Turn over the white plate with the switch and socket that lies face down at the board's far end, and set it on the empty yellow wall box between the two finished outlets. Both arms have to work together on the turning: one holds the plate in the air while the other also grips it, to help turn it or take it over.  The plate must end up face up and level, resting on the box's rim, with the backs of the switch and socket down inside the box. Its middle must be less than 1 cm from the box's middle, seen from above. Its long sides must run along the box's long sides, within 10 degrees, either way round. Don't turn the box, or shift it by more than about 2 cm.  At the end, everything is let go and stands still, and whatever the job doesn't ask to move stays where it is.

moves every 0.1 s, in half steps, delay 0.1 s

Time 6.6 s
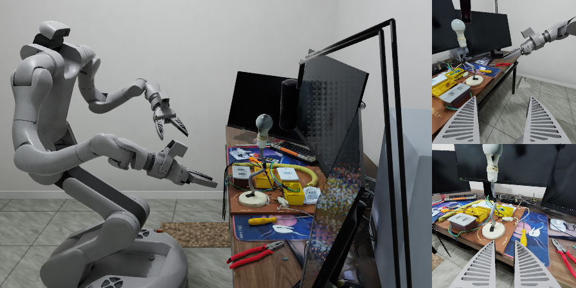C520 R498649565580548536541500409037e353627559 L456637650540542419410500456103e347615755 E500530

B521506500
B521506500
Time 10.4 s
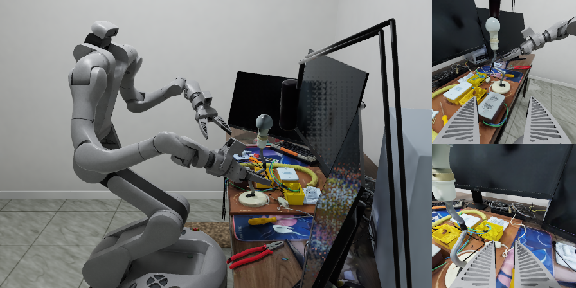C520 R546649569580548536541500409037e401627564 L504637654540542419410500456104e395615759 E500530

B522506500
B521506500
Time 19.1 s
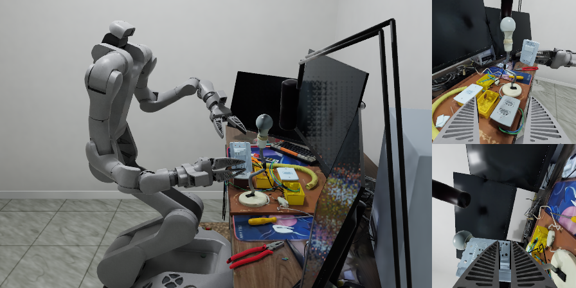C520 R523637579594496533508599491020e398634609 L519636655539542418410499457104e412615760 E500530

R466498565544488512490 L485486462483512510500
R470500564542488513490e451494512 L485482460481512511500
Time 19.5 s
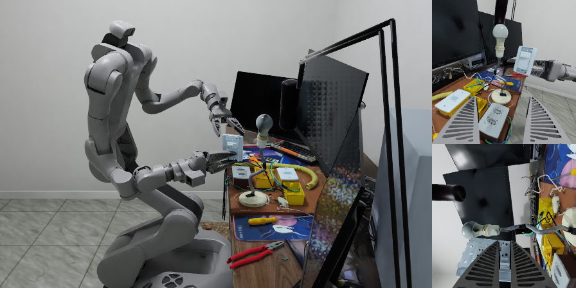C520 R517633593591490540501598522020e391633612 L515633647528534410407487466104e416617758 E500530

R470520560537486523490 L485482460484512514500
R472516562537486521490e415482479 L485480460484512514500
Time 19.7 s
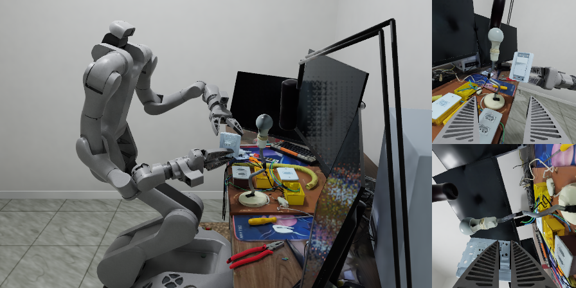C520 R514634600589491544492593535020e383632612 L513631643523530407406481471104e419618757 E500530

R474512564537486521490e418482472 L487480461486512514500
R474516564535484524490 L485480460486512514500
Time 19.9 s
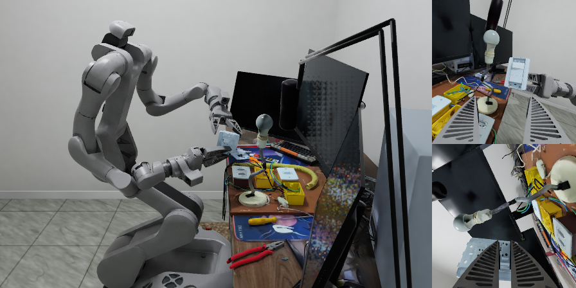C520 R512634605588490547487589544020e378630610 L512630640518527406406476475104e421619756 E500530

R478512561531484522490 L485482462486514516500
R483510555527486521490 L485482462486514516500e542496495
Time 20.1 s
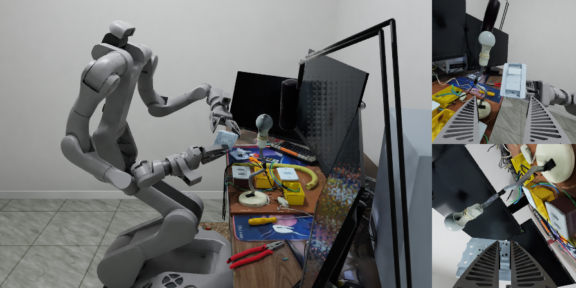C520 R509634613585490552476580555020e371629608 L509628635511522403407469482104e426620754 E500530

R488508544522490517490 L490482467488512514500e540494499
R491506536518492514490 L495490474491508511500
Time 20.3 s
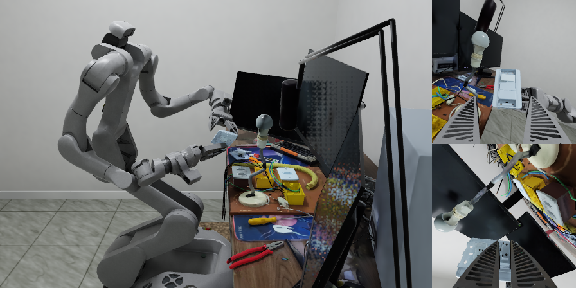C520 R508634618583490554469573561020e369628608 L507626631505518402408463488104e429620753 E500530

R494506519509496509490 L500492484497504506500
R499506506 L499496494
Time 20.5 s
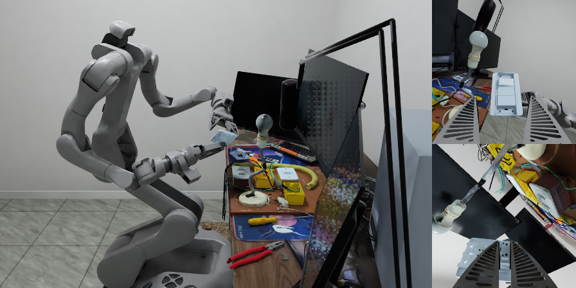C520 R508634620583490555467571562020e368627608 L507626630504517402408461490104e431620753 E500530

hold
hold
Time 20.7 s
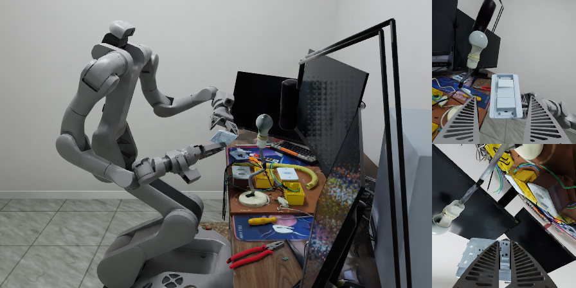C520 R508635620583491555466570563020e367627608 L507625630503517402409461490104e432620753 E500530

hold
hold
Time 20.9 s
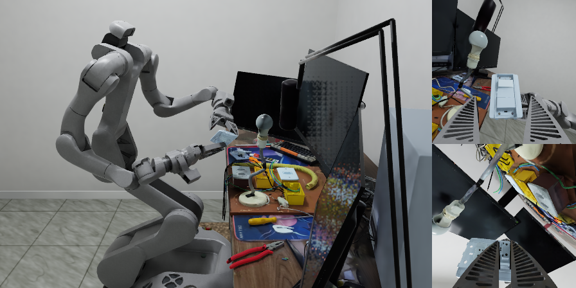C520 R508635620583491555466570563020e367627608 L507625630503517401409461490104e432620753 E500530

hold
hold
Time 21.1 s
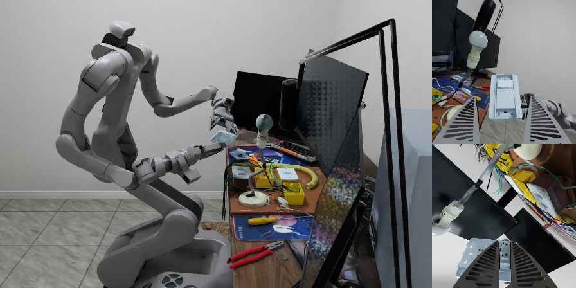C520 R508635620583491555465570563020e367627608 L507625630503517401409460490104e432620753 E500530

hold
L500502482504500499500
L500504466508498499500
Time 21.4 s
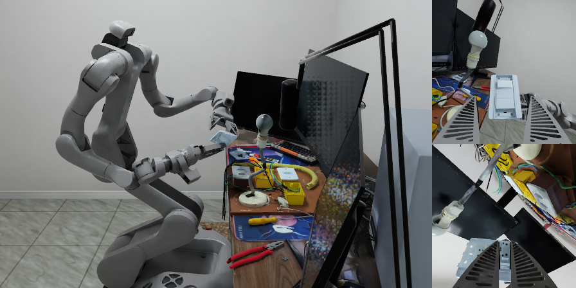C520 R508635620583491555465570563020e367627608 L507626628503518402409460490104e432620752 E500530

L501504458510498497500
L502506457510496497500
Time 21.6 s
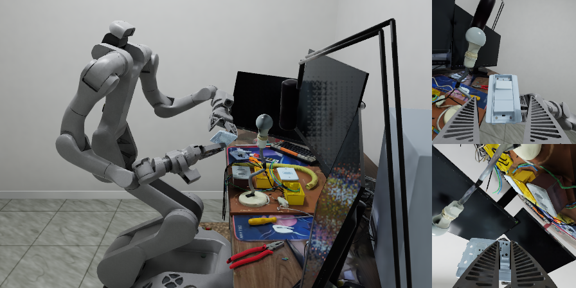C520 R508635620583491555465570563020e367627608 L506626625503520402409460489104e434620751 E500530

L504506457508496497500
L504506457506498499500
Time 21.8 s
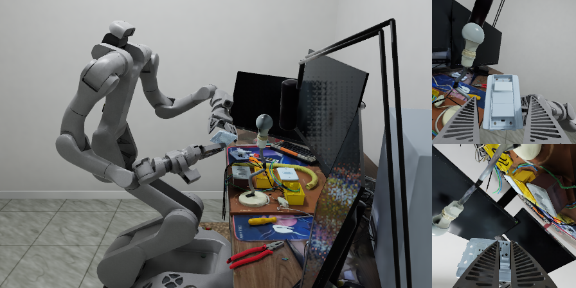C520 R508635620583491555465570563020e367627608 L506627621504523403409461487104e435621749 E500530

L506506465
L509506473
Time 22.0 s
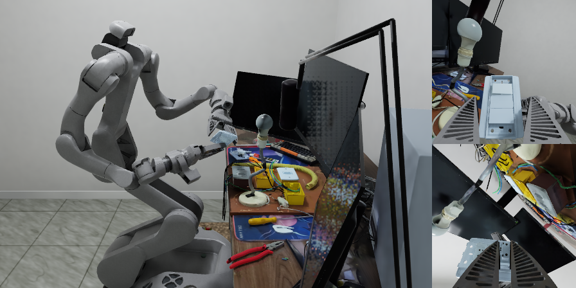C520 R508635620583491555465570563020e367627608 L506628615504524403409461486104e438623746 E500530

L508504487502498498494
L508502497502498498494
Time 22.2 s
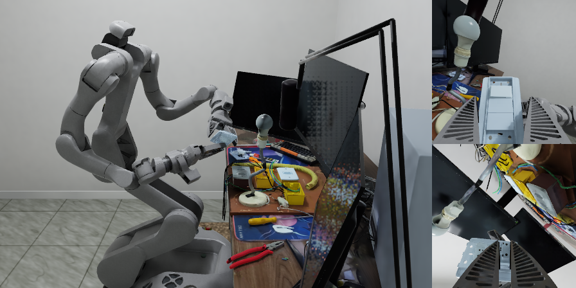C520 R508635620583491555465570563020e367627608 L506628614504525403409461486103e438623745 E500530

L506502501502498498488
L504502501502498500488
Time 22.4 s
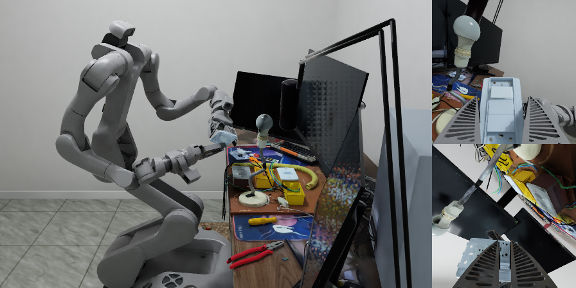C520 R508635620583491555465570563020e367627608 L506628614505525403409462486094e439623745 E500530

L504502501502500500488
L500500500500500500488
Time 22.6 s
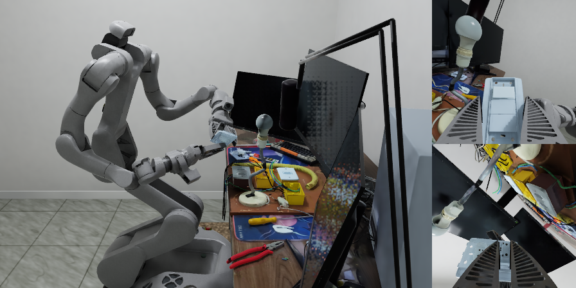C520 R508635620583491555465570563020e367627608 L507628614505526403409462485088e439623745 E500530

L500500500500500500494
L500502500500500500488
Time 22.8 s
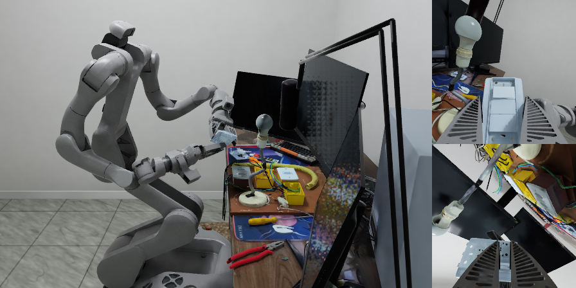C520 R508635620583491555465570563020e367627608 L507628614505526403409462485087e439623744 E500530

L500500500500500500494
R500500500500500500516 L500500500500500500494
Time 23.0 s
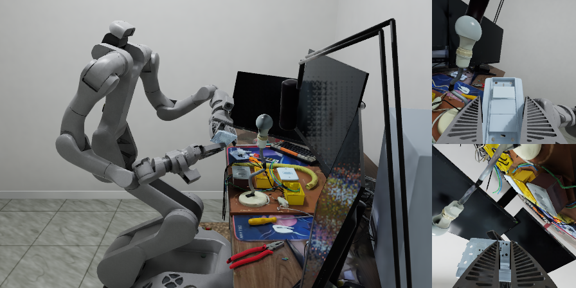C520 R508635620583491555465570563020e367627608 L507628614505526403409462485087e439623744 E500530

R498500500500500500516 L500502500500500500494
R487502492500500500513 L500500500500500500504
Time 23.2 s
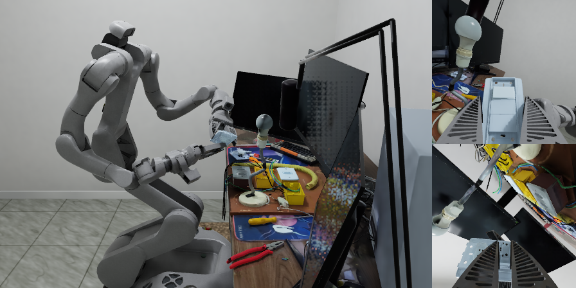C520 R508635620583491555465570563027e367627608 L507628614505526403409462485087e439623744 E500530

R476502485
R460504473
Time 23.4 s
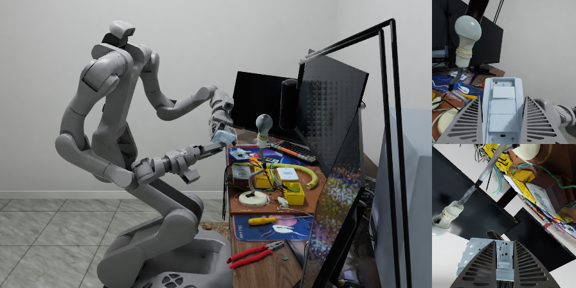C520 R506635620583491555465569563034e366626608 L507628614505526403409462485087e439623744 E500530

R449506468
R445508465 L516500512503502496500
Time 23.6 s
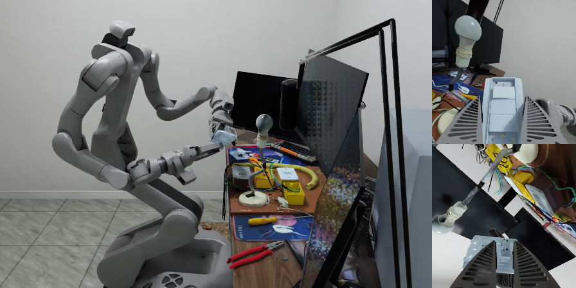C520 R501635616583491555465569563034e363625606 L507628614505526403409462485087e439623745 E500530

R443508465e458480455 L529500524509504491500
R452508470e462480455 L554502545516508484500
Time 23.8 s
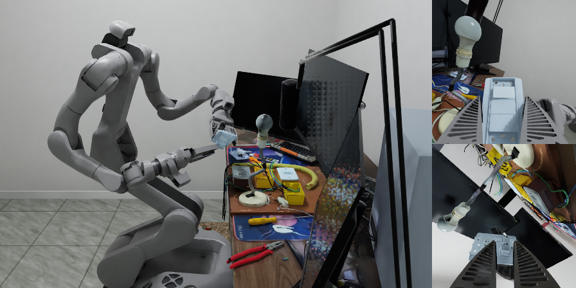C520 R498636613583491555466569564034e361624604 L508628615504527404408463486087e441622745 E500530

R456508475 L568502558522512481500
R476504485 L590508569527512478500
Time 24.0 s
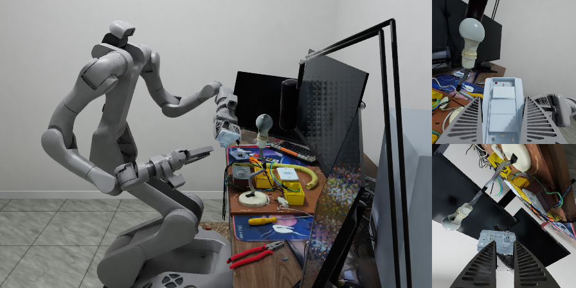C520 R493637611583491555465569563034e357622600 L512629619502532405406469488087e447617748 E500530

R489502495 L598510572531514476500
R498498498e491494475 L606518571535514475500
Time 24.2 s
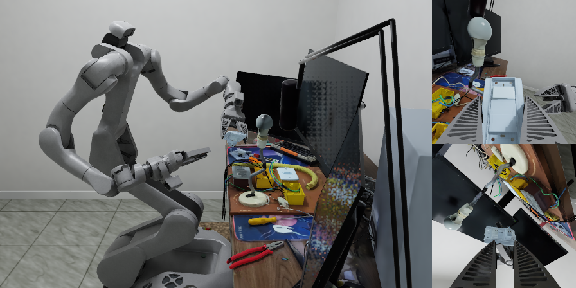C520 R491637610583491555465569563034e356621599 L520631625499541409403476490087e456609752 E500530

R497498496e488492471 L608520567537512475500e595380516
R496504501 L604530553540510479500e592384496
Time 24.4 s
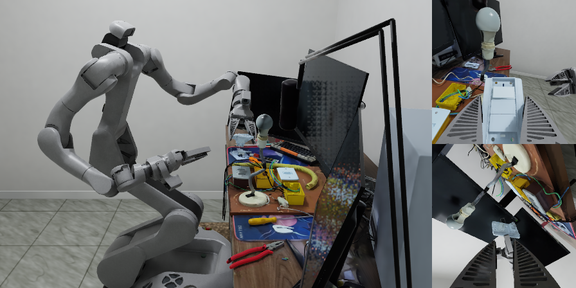C520 R491636609583490555466569564034e355621597 L528635631497553415401484494087e465599753 E500530

R498504502 L607534547542508480500
L596550526540508485500
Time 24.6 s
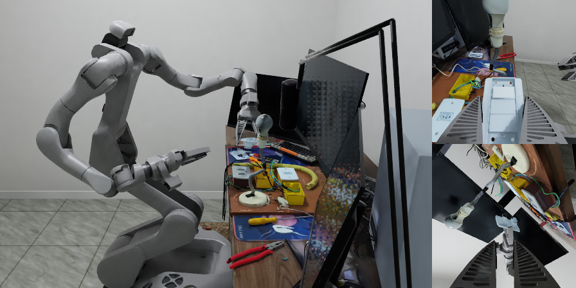C520 R491637609583491556465569563034e354620596 L537642636497565424401491496087e474589752 E500530

Re491492475 L584560507537506487500
Re490492471 L555562487527506492500e558450438
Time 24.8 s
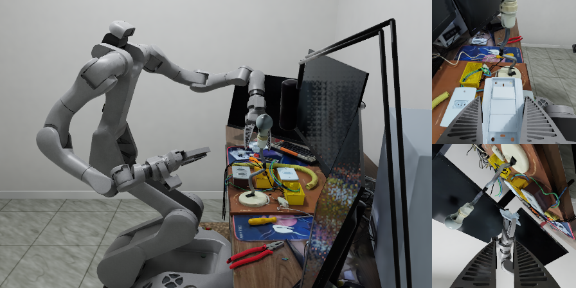C520 R491636609583491555466569563034e354620595 L547652640498578437400496498087e483582745 E500530

R496502503 L535560475520504495500e543462446
L527540478511500494500
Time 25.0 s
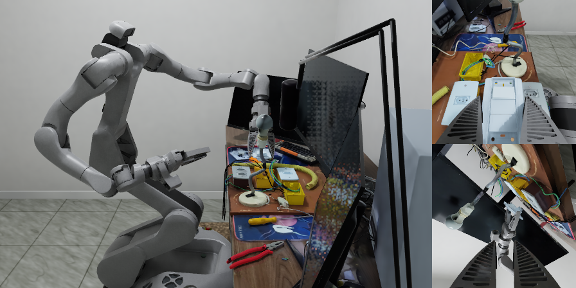C520 R491637609583491555465569563034e353619593 L548658638497582443400496499087e486579740 E500530

L516528480505500495500
L507516489
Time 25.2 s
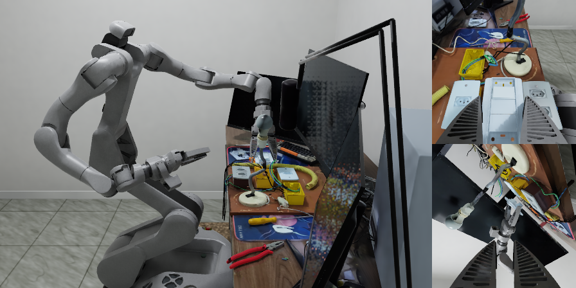C520 R491637609583491555465569563034e353619593 L550662636498584445400498500087e489578736 E500530

Re496496482 L505504495e504492497
Re496496484 L506500499e502490502
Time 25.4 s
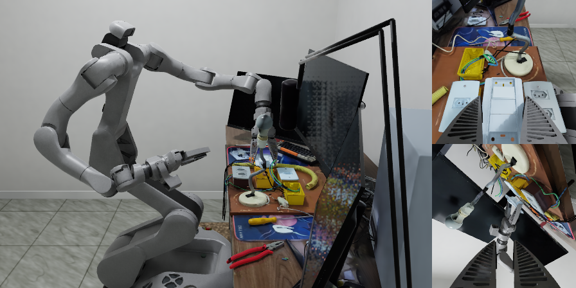C520 R491636609583491555466569563034e353619592 L550664635499584446400498500087e489578735 E500530

L508496501
L506496503
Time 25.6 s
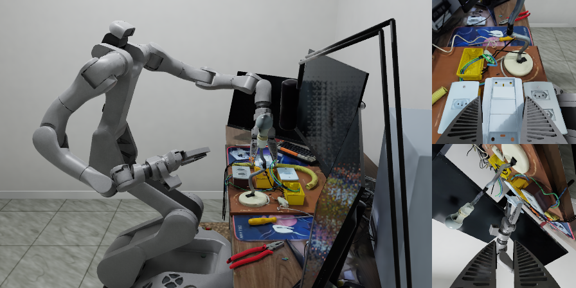C520 R491637609583491556465569563034e352619591 L551663635499584446400499500087e489577735 E500530

L504498501
hold
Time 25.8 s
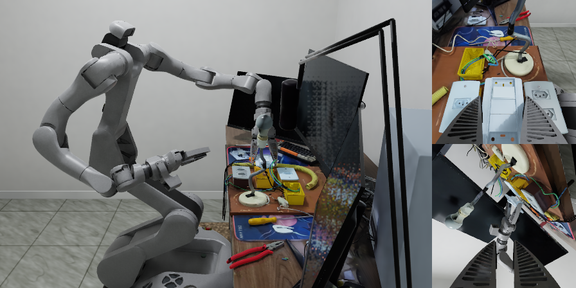C520 R491637609583491555465569563034e352619591 L551663635499584446400499500087e489577735 E500530

hold
hold
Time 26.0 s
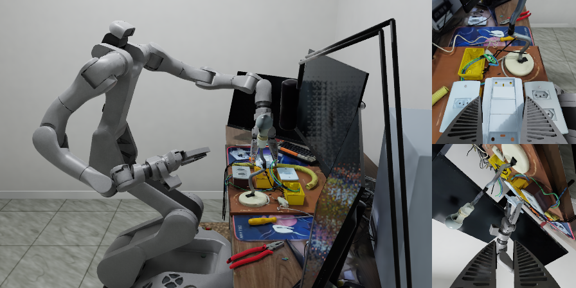C520 R491637609583491555465569563034e352619591 L551663635499584446400499500087e489577735 E500530

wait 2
L499508492
L498516484498498500500
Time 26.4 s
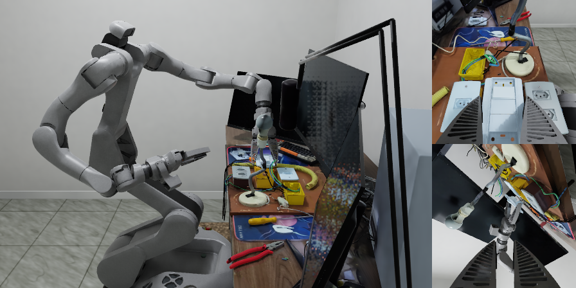C520 R491637609583491555465569563034e352618591 L552663635500584446400499499087e489577735 E500530

L497526480
L493534481e504504483
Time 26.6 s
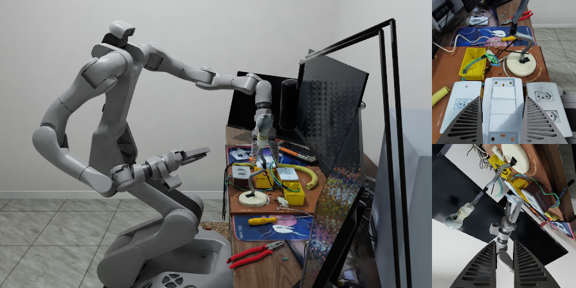C520 R491637609583491555465569563034e352618591 L552665634500584446400499499087e489578734 E500530

L494536487e504502485
L501532494
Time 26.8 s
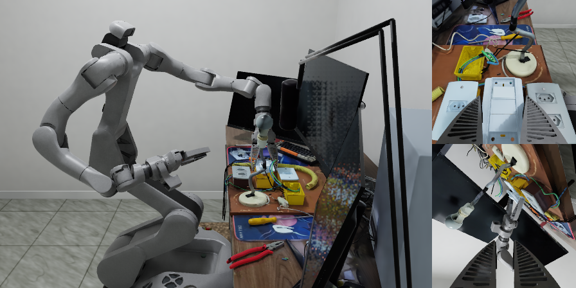C520 R491637609583491555465569563034e352618591 L551670632500584445400499498087e490579733 E500530

L501528496
L496530497
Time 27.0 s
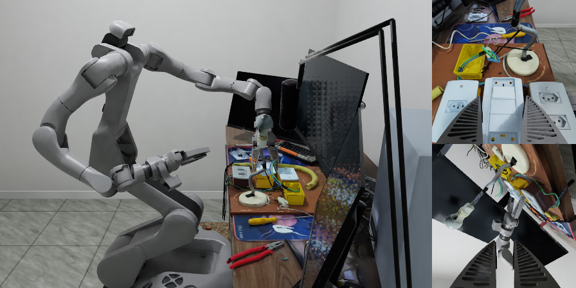C520 R491637609583491555465569563034e352618591 L552671632500584445400499498087e490579732 E500530

L496524499
L496520499
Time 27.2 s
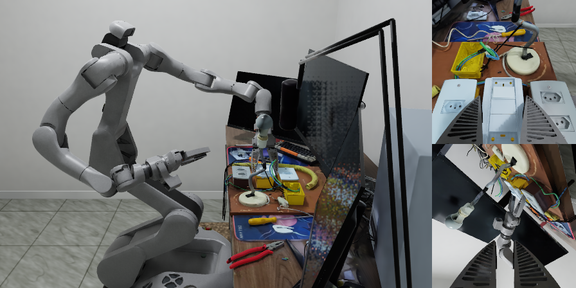C520 R491637609583491555465569563034e352618591 L552674632500583445400499498087e490580732 E500530

L498512498
L498508498
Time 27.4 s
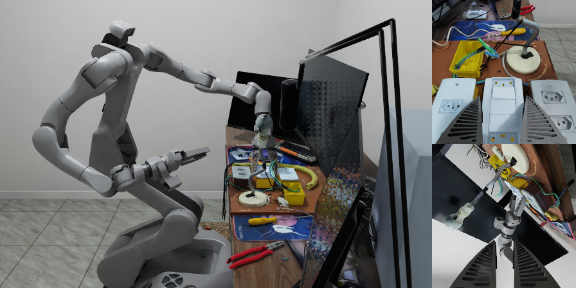C520 R491637609583491555465569563034e352618591 L551675632500583445400499498087e490581732 E500530

L498504498
L498504498
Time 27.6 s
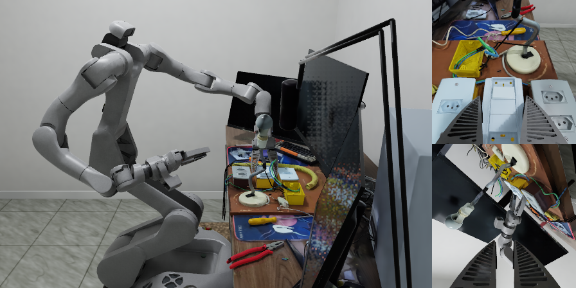C520 R491637609583491555465569563034e352618591 L551675632500583445400499498087e490581731 E500530

L498504498
hold
hold
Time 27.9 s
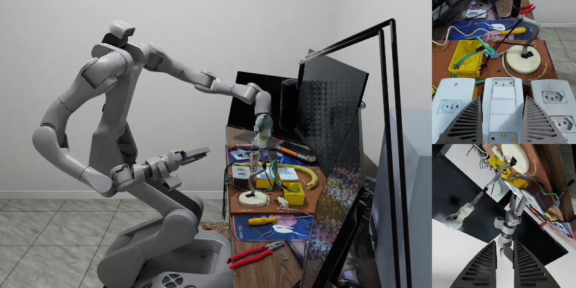C520 R491637609583491555465569563034e352618591 L551675632500583445400499499087e490581731 E500530

hold
L498500500500500502514
L498500500500500502512
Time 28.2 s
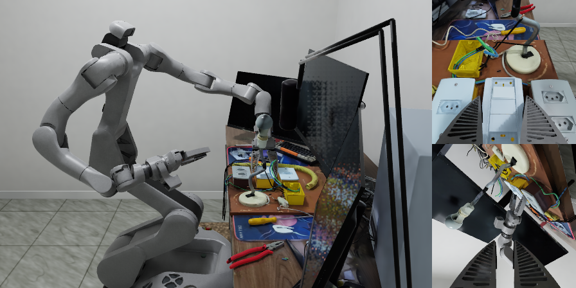C520 R491637609583491555465569563034e352618591 L551676632500583445400499499090e490581731 E500530

L501492506500500500508
L499484510
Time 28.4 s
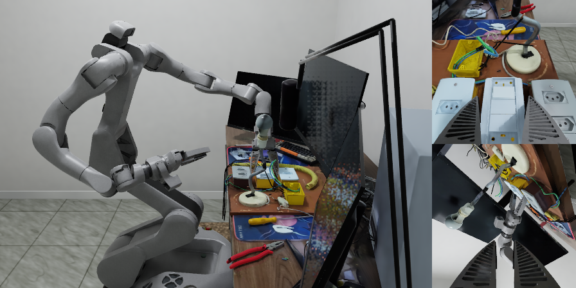C520 R491637609583491555465569563034e352618591 L551676632500584445400499499096e490581731 E500530

L499470520
L499460526
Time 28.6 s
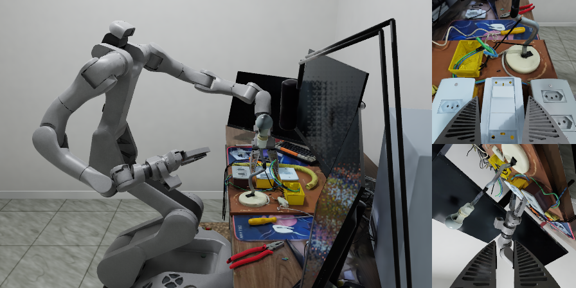C520 R491637609583491555465569563034e352618591 L551674633500584445400499499096e489580732 E500530

L500446534
L503436540
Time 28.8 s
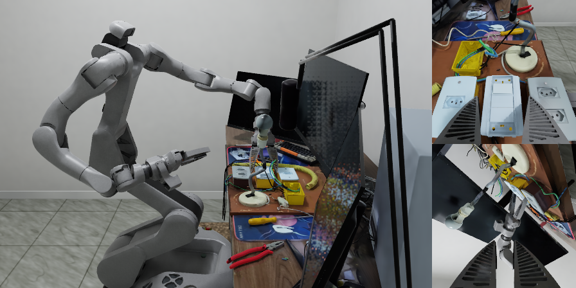C520 R491637609583491555465569563034e352618591 L551671635500584445400499499096e489579735 E500530

L505432542e497452537
L505436542e496450535
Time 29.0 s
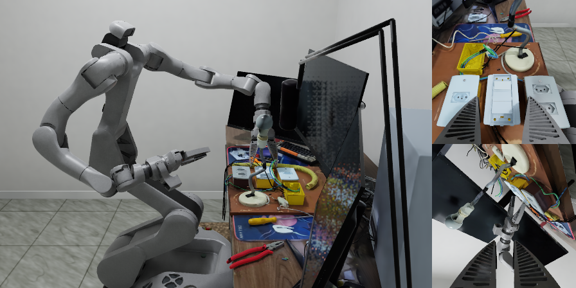C520 R491637609583491555465569563034e352618591 L550663640498583445400498500096e488574739 E500530

L511444539
L506454529
